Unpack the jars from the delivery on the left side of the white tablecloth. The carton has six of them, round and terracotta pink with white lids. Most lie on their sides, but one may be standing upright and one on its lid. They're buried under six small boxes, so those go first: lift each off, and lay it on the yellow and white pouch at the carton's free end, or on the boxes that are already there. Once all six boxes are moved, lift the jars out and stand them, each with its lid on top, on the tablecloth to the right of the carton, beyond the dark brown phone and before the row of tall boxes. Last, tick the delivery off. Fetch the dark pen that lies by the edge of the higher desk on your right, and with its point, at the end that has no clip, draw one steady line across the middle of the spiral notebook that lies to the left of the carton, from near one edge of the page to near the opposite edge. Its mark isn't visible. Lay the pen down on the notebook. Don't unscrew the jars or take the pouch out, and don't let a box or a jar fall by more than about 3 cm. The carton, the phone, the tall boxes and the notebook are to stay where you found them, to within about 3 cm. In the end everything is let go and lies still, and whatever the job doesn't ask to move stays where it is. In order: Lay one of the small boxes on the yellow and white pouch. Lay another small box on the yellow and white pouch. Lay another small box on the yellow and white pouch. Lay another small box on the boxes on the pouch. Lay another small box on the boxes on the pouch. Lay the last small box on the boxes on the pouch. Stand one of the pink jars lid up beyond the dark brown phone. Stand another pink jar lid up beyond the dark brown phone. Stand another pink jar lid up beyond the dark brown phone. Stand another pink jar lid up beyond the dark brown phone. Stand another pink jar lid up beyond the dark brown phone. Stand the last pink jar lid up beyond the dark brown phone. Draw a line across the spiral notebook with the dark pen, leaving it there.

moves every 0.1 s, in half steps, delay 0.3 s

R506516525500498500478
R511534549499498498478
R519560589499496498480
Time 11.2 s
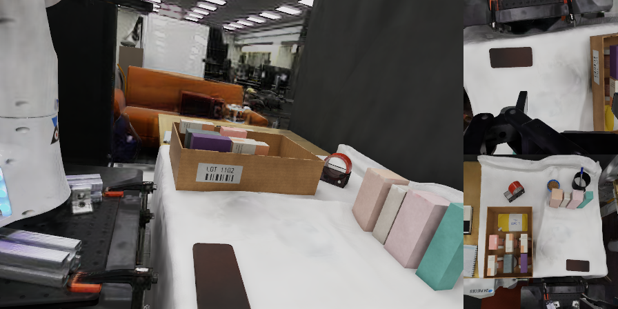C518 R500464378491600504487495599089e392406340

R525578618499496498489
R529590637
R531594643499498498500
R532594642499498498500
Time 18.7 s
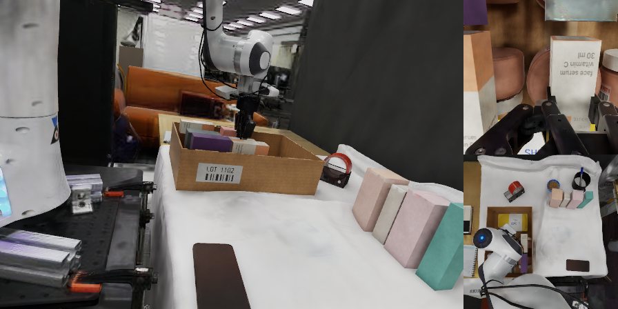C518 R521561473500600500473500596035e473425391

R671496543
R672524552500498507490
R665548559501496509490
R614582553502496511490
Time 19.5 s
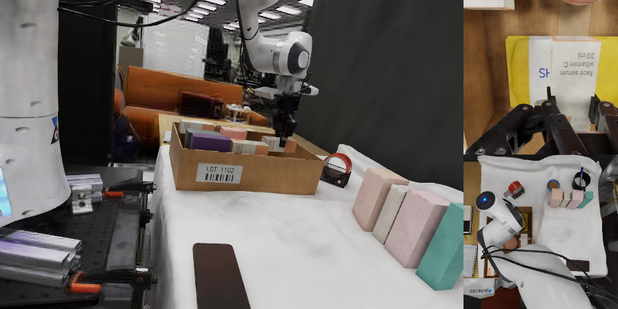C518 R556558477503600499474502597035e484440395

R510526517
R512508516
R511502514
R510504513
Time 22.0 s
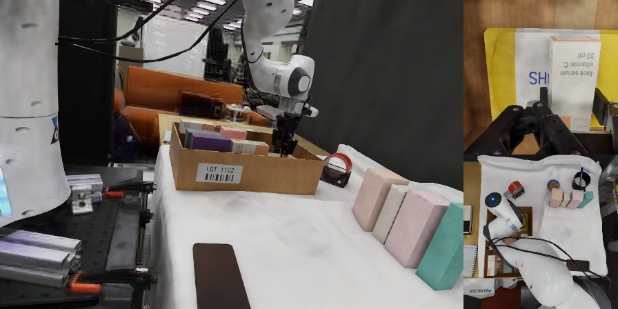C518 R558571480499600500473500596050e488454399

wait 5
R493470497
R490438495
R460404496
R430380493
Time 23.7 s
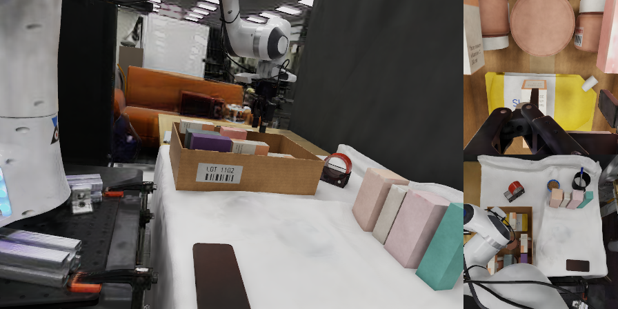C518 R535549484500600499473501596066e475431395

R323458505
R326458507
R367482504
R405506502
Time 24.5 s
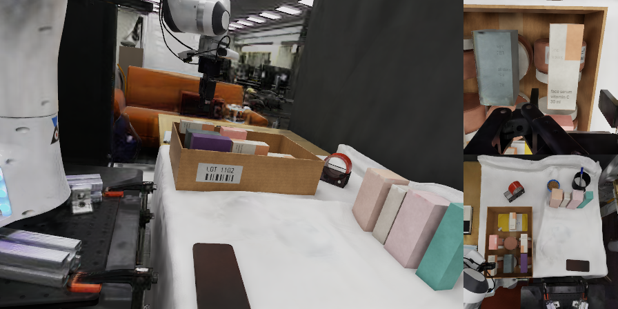C518 R484541487500600497473502596066e454414391

R499498510
R498498508
R496498505
R495500503
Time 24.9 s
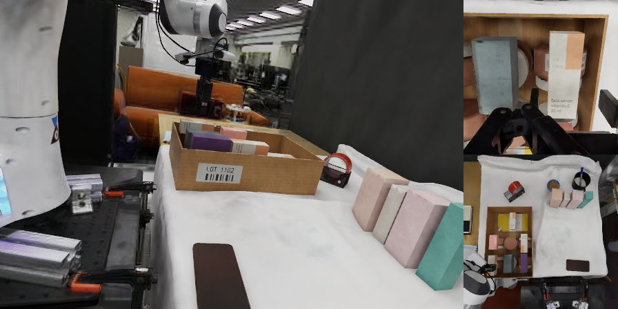C518 R483542486500600498473502596066e453414391

R494500501
R496500500
hold
hold
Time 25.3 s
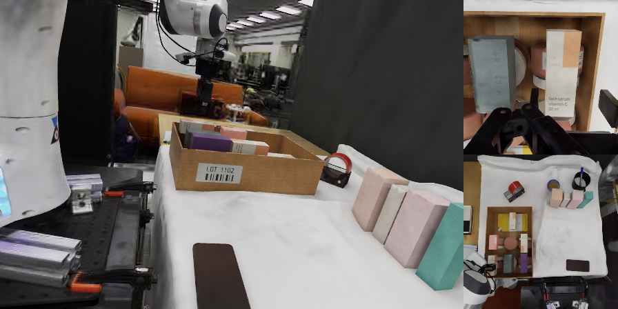C518 R483542487500600500473500596066e454414391

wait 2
R500518500500498500491
R501538502500498500491
R500558500500498500493
R502572499
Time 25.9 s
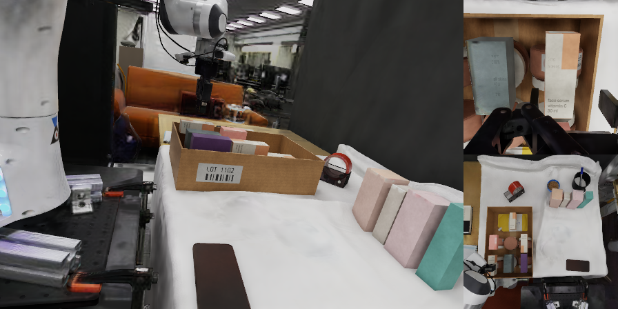C518 R482542487499600500473500596065e454414391

R506578499
R508578498
R508556502
R508536505
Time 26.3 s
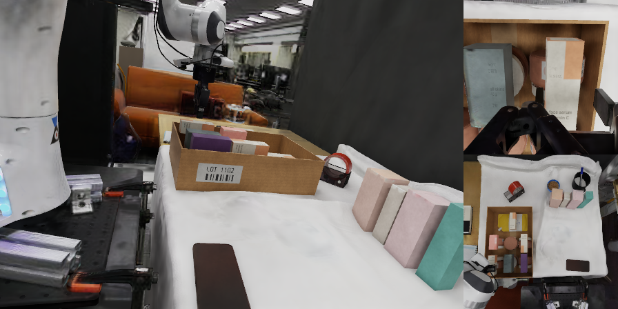C518 R481546487498600501473499596057e455415392

R509520506499498494500
R510510508499498494500
R510510508499498494500
R509508506
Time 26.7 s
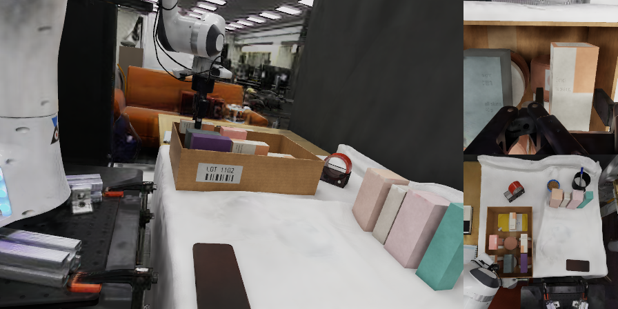C518 R481555485497600501473498596057e458418395

R507508508
R504506507
R503504505
R502502503
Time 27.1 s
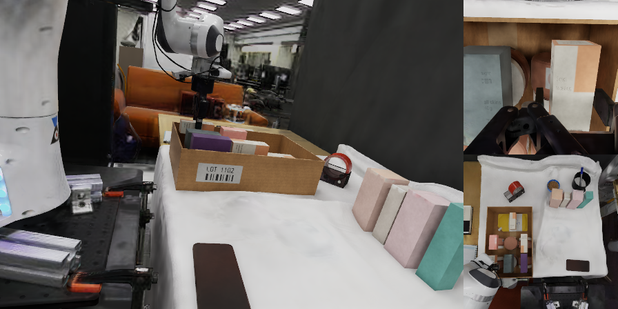C518 R481555486499600500473500596057e457418395

hold
hold
hold
hold
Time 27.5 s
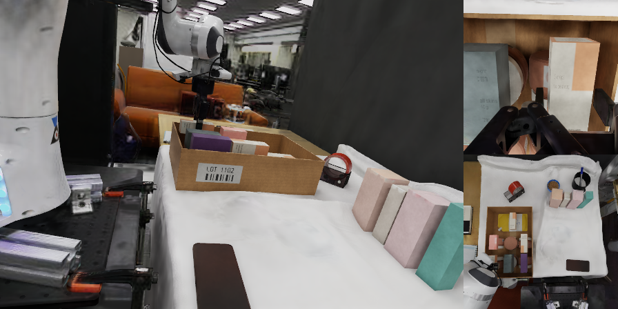C518 R482556486499600500473500596057e457419396

R499498498500500500460
R499498498500500500460
R499498498500500500460
R499498498500500500460
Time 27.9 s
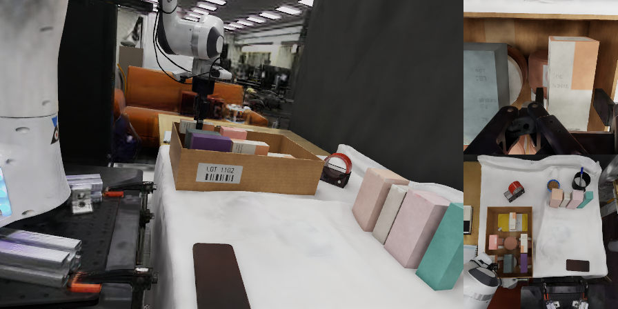C518 R482556487499600500473500596056e458419396

R500500496498500501463
R500500496498500501465
R500500496498500501465
R500500496498500501465
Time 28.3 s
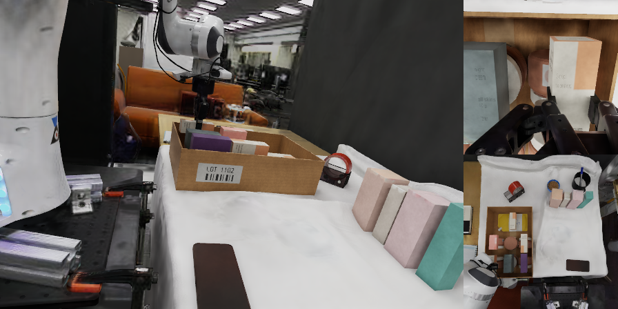C518 R482556487500600500473499596035e458419396

R500500496
R500500496
R500500496
R500500496
R501472495
R503442493
R534416498
R563396504
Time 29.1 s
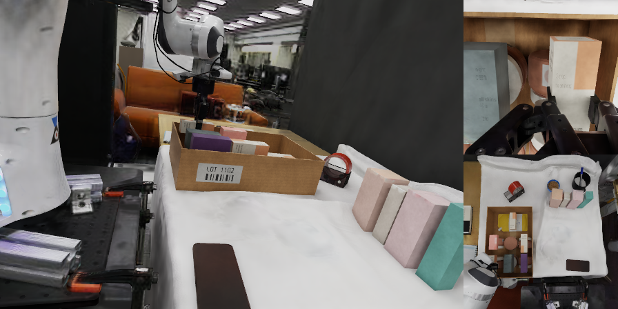C518 R482556487499600500473500596035e458419396

R608410512
R639436521
R658464528
R666484538
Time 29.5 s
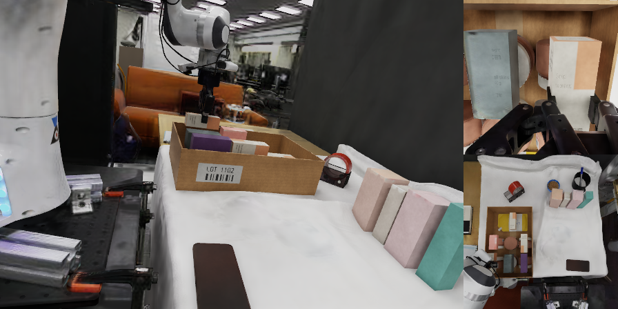C518 R488547486500600498474502596035e457417394

R668498545505498504490
R668504553505498504490
R670506556503498505490
R672504559503498505490
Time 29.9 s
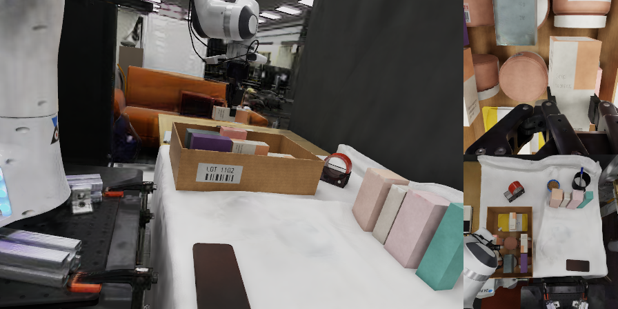C518 R512539486502600498474502597035e463419392

R660534560506496506490
R650564559506496506490
R606616551506496506490
R567652546507496503490
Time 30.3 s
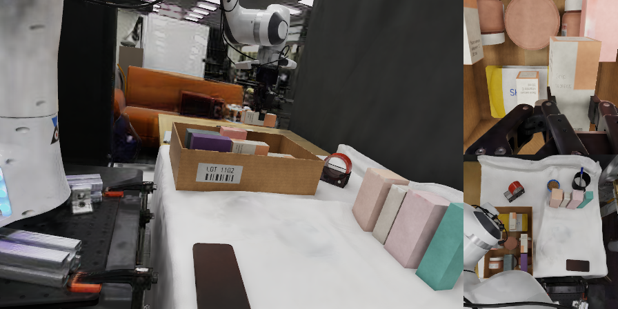C518 R537539489502600497475503597035e473431397

R531654540507496503490
R516636535507496500490
R511596526507496496490
R510564517506496494490
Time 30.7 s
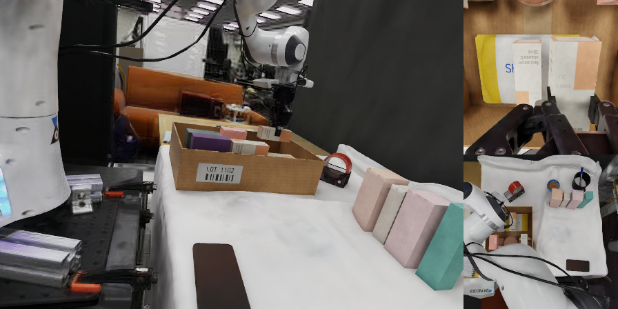C518 R552554491499600497475503597035e482449403

R509528515506496494490
R510508517504496495490
R510498517504496495490
R510496517504496495490
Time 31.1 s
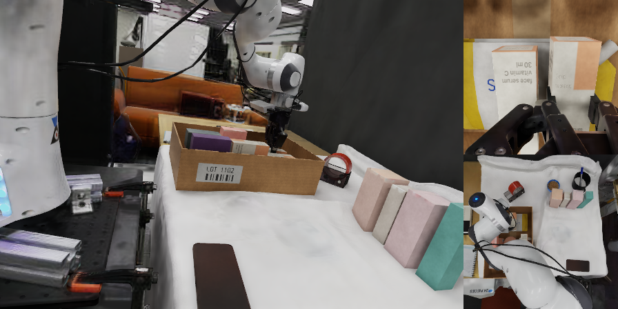C518 R552571492497600498475501597035e484460406

R508498516504496495490
R507500515504496495490
R506500513503496498490
R503502510
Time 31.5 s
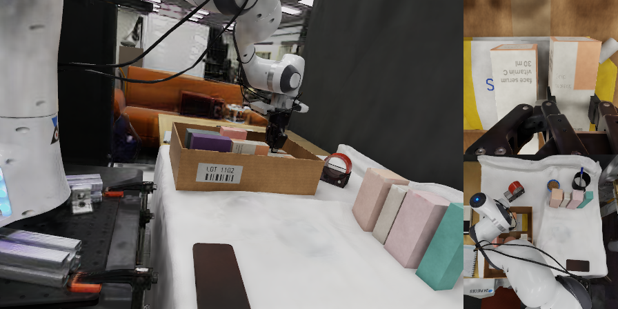C518 R553571492498600498475501597035e484461406

R502502508
R500502504
hold
hold
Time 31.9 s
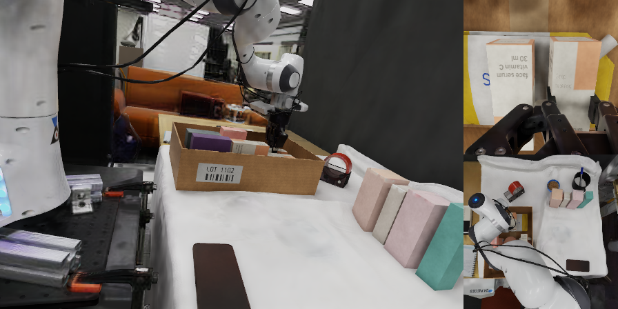C518 R553570493499600499473501596035e484461406

hold
hold
hold
R500500500500500500516
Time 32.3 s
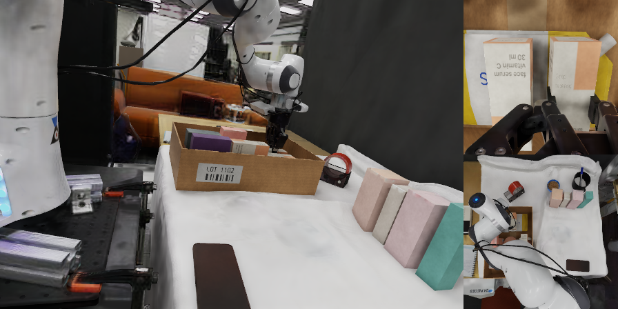C518 R553571494499600500473500596035e484462407

R500500500500500500516
R500500500500500500516
R500500500500500500510
hold
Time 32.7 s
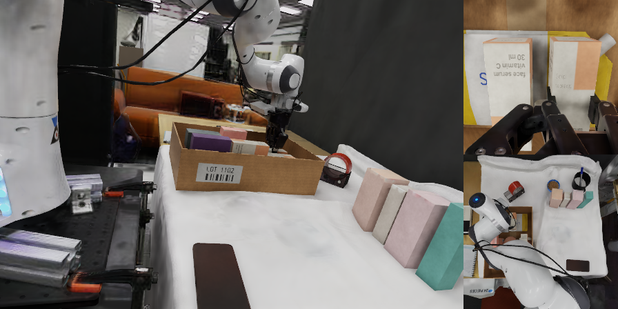C518 R553571494499600500473500596038e484462407

hold
hold
hold
hold
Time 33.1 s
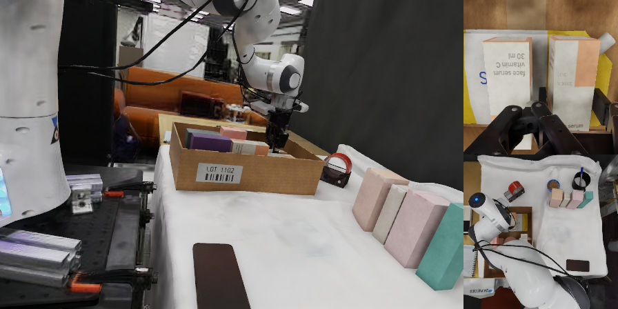C518 R553571494499600500473500596051e484461406

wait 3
R495474496
R492450491
R480416470
R464390449
R441386410498500501515
R422394379498500501515
R404410353498500504513
R391422339
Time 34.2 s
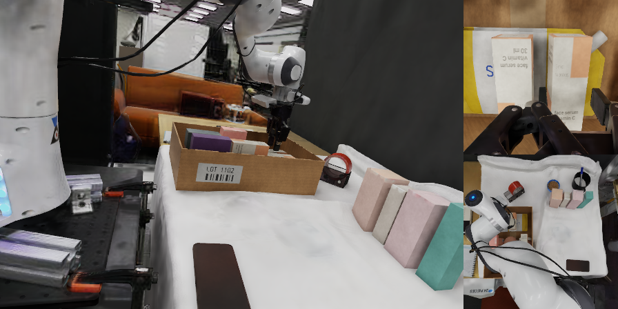C518 R554564494500600501473499596051e483457406

R385428334
R382430333
R385430338
R388432343
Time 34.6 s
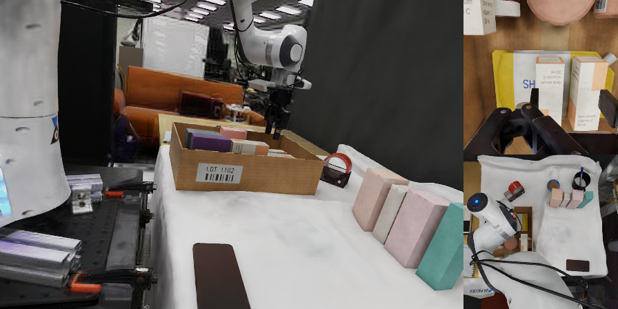C518 R547552481500600501473499596066e479436396

R408458376
R427486406
R449500442
R465504465
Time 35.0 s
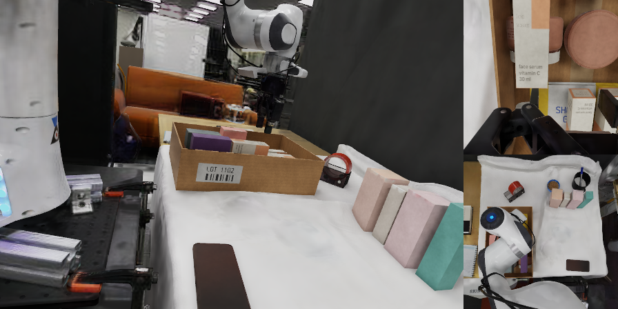C518 R534543460498600500473500596066e468417383

R478498479
R483492484
R487488487
R487488487
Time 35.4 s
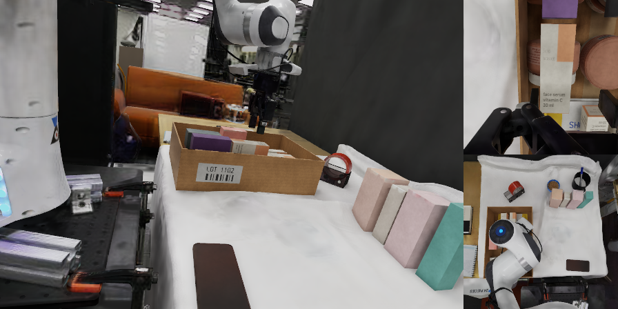C518 R528543452499600499473500596066e463412379

R488488488
R490490492
R492494495
R497498499
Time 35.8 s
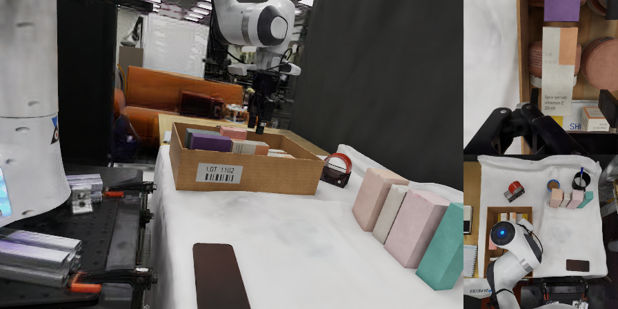C518 R527543451499600500473500596066e462411378

hold
R502504503
R504504502
R504504502
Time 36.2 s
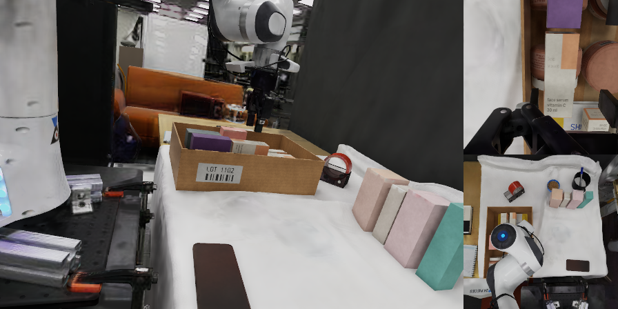C518 R526541450499600500473500596066e461410377

R502504503
R502504503
R502504503
R502504503
R502504503
R504522502500500500491
R504540502500500500491
R503558501500500500493
R502568496
R502568492
R503566489
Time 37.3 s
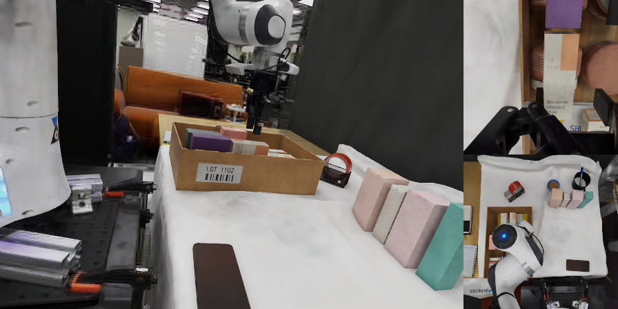C518 R526543450499600500473499596057e462410377

R504544491
R505524492495500496500
R506508494496500493500
R507500496496500493500
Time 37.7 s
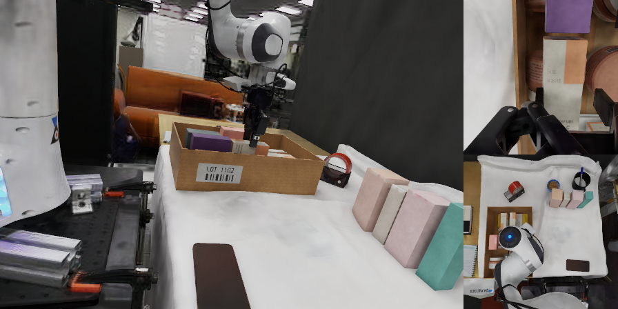C518 R525554450497600502473497596057e467414380

R506498494496500493500
R503498493495502496500
R501498495495502496500
R501498497
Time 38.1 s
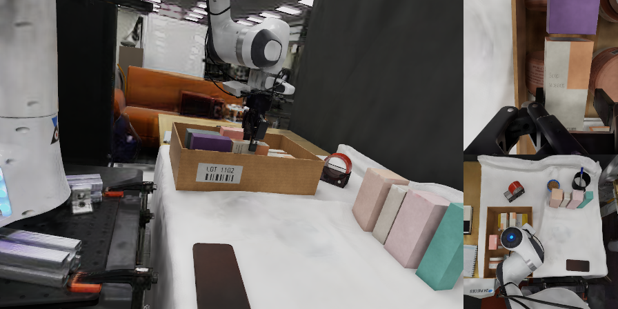C518 R525556450497600502472497596057e468415380

R501498497
R501496497
R501496497
R501496497
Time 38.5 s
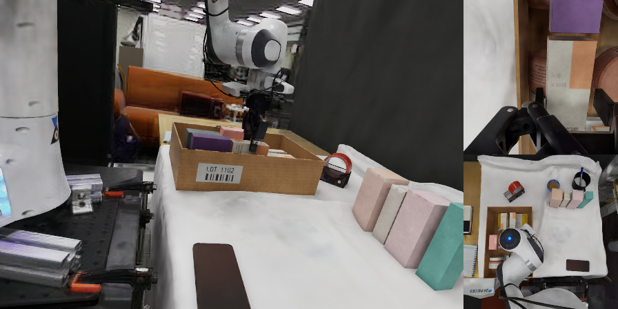C518 R526556449499600500473500596057e467415381

R501496497
R499496498
hold
hold
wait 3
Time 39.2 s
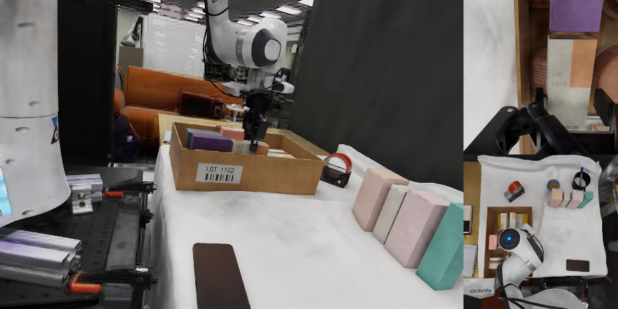C518 R526556449500600500473500596057e467415381

R499500498500500500460
R499500498500500500460
R499500498500500500460
R499500498500500500460
R497500499500500500463
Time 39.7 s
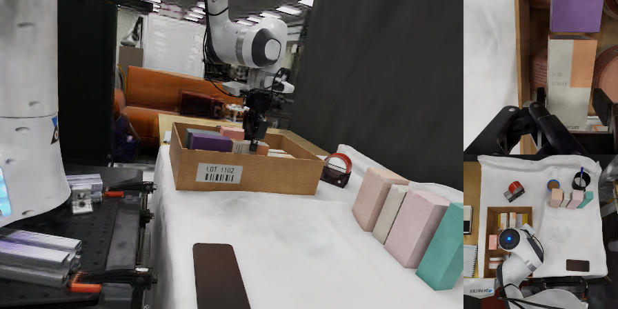C518 R526556449500600500473500596050e467415381

R497500499500500500465
R497500499500500500465
R498500501500500500465
R500500500
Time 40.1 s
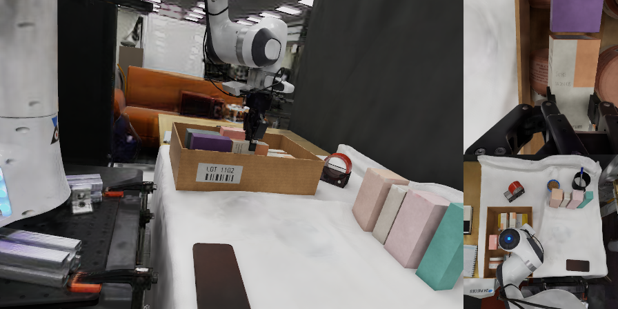C518 R526556449500600500473500596036e467415381

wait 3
R503480498
R507458496
R546456514
R586460534
R626474557
R651494572
R666518581503498505490
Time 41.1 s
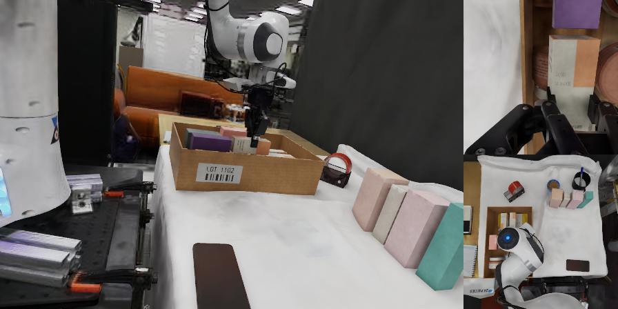C518 R528551449501600499474501596035e466414380

R670538587503496505490
R642584575504496507490
R611622564503496505490
R570640546503496505490
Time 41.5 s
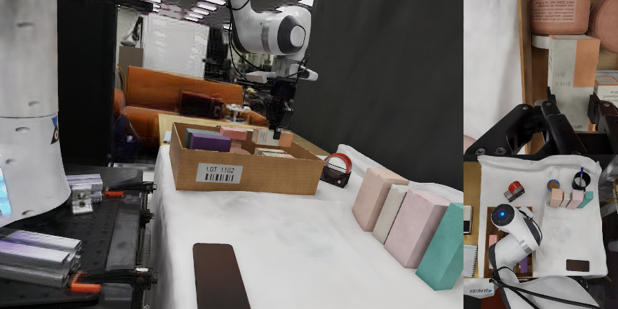C518 R546545456502600499475502597035e472420383

R541642533500496504490
R525614529
R517588527502494499490
R517554525503496498490
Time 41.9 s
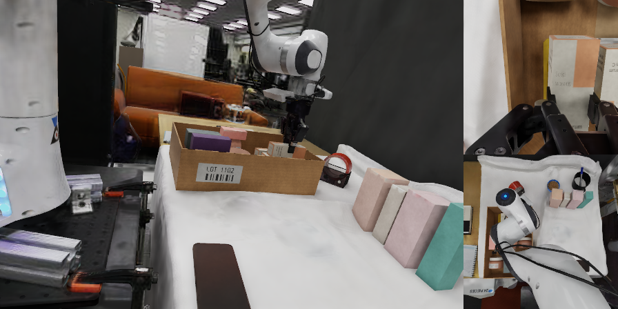C518 R559558462499600499475501597035e483435389

R519532519502496496490
R521520515502496496490
R522516513
R519518512
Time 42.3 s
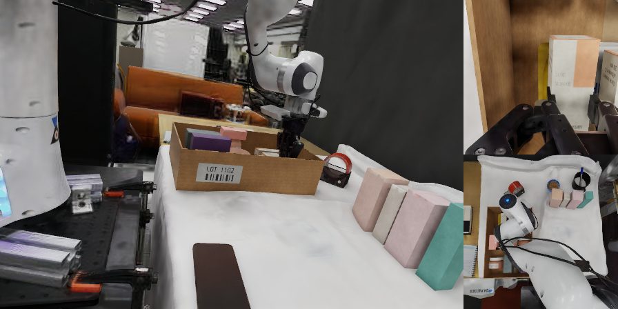C518 R559569464498600498475501597035e487443393

R518520510
R515520510
R510516508
R506510506
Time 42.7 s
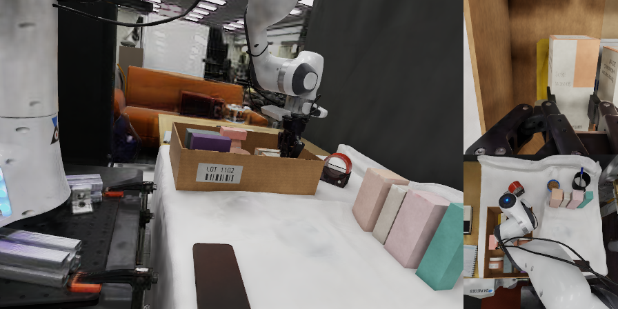C518 R560569464499600499474501597035e487444393

R502510503
R498510501
R497510499
R497510499
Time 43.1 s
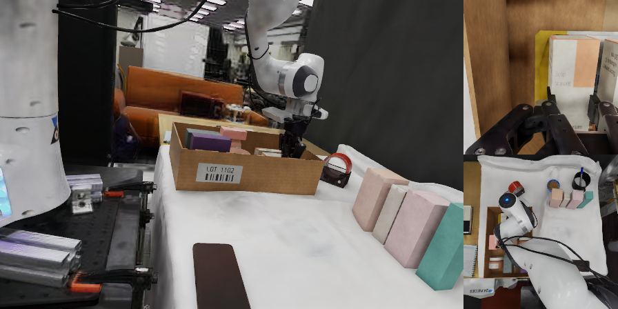C518 R561570465500600499473501596035e487445394

R496510498
R496510498
R496510498
R496510498
R496510498
R496510498
R496510498501502502516
R496510498501502502516
R496510498501502502516
R496506500501502502510
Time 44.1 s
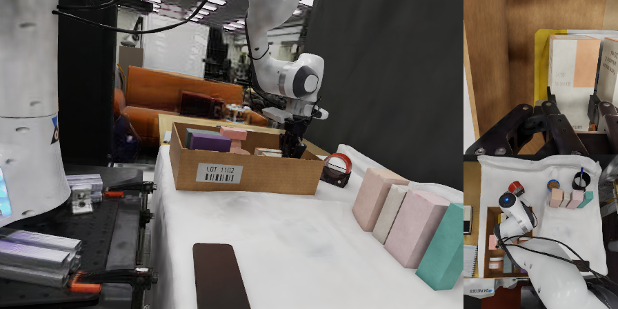C518 R562570466500600499473501596035e487446394

R498492501
R500480504
R500476504
R496480500
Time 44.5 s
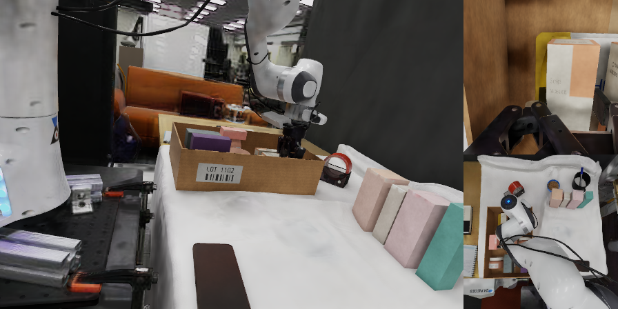C518 R561574465500600499473501596051e488447394

R491486496
R490490495
R489492493
R489496493
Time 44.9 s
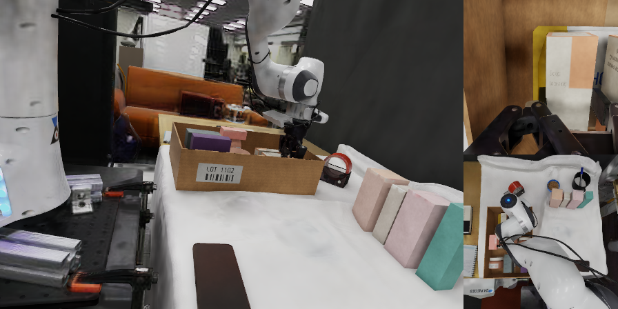C518 R563573466500600500473500596051e488447394

R485472495
R482446494
R464416506
R446396519
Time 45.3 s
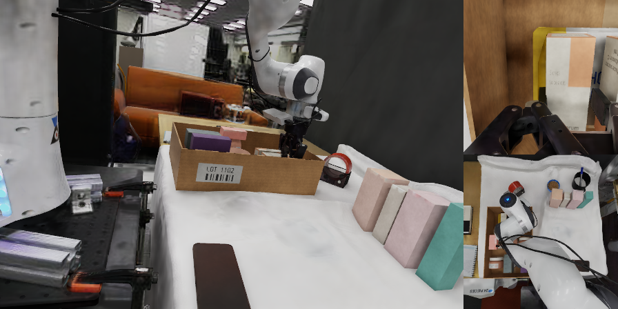C518 R562571466500600500474500596051e487446394

R414402540500500500521
R390416557499502498521
R374436570499502498519
R370450574499504498510
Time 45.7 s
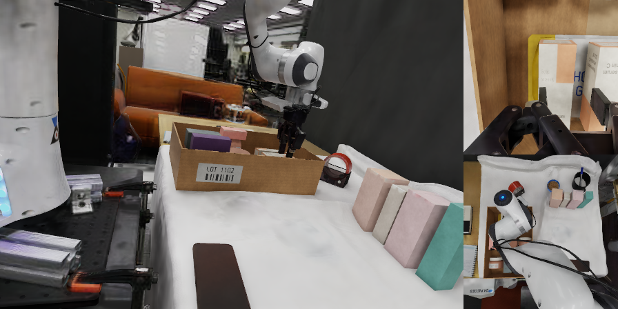C518 R558560468499600500472499596052e484439393

R375456576
R381458574
R388456573
R392456573
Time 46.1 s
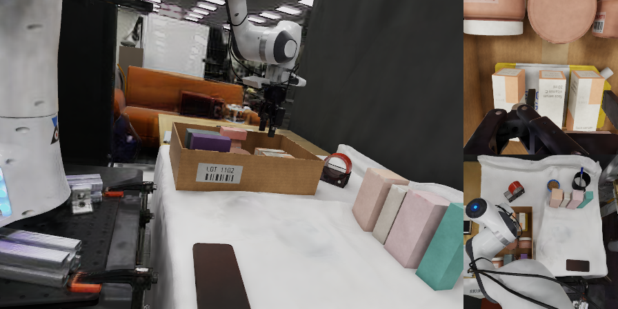C518 R539549481499600500471499596073e475431395

R423482554
R451508535
R485518514
R505520501
